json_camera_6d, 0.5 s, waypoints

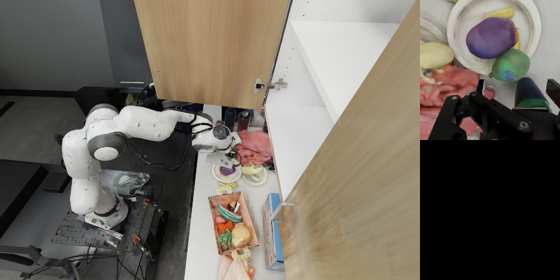R 81 89 1157, 11 37 92, -95 -24 21, 88. Camera 1057, 0 -65 -76
{"arm": {"position": [0.081, 0.089, 1.157], "rotation": [-0.300, 0.899, -0.320, -0.948, -0.241, 0.209], "gripper": 0.088}}

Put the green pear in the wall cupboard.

{"arm": {"position": [0.086, 0.121, 1.234], "rotation": [-0.301, 0.898, -0.323, -0.948, -0.243, 0.207], "gripper": 0.088}}
